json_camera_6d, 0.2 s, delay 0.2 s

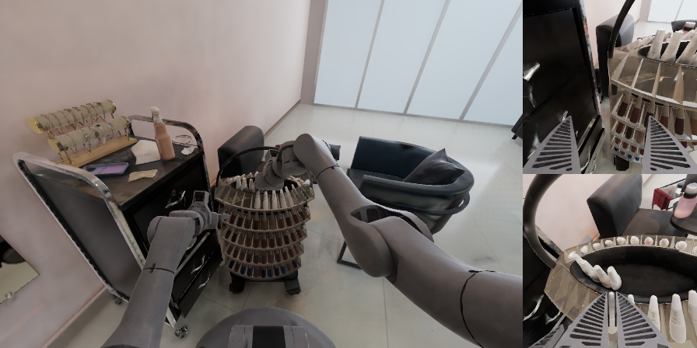R -11 67 887, -29 34 89, 96 8 28, 11. L -205 169 873, -1 11 99, 100 2 1, 119. Base. Camera 1314, 1 -83 -55
{"right": {"position": [-0.011, 0.067, 0.887], "rotation": [-0.024, -0.938, 0.346, 0.956, 0.080, 0.283], "gripper": 0.011}, "left": {"position": [-0.205, 0.169, 0.873], "rotation": [0.019, -0.994, 0.105, 1.000, 0.020, 0.009], "gripper": 0.119}, "base": [0.000, 0.000, 0.000]}

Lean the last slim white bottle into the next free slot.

{"right": {"position": [-0.019, 0.071, 0.891], "rotation": [-0.021, -0.930, 0.367, 0.955, 0.091, 0.283], "gripper": 0.005}, "left": {"position": [-0.205, 0.169, 0.873], "rotation": [0.019, -0.994, 0.106, 1.000, 0.020, 0.009], "gripper": 0.119}, "base": [0.000, 0.000, 0.000]}
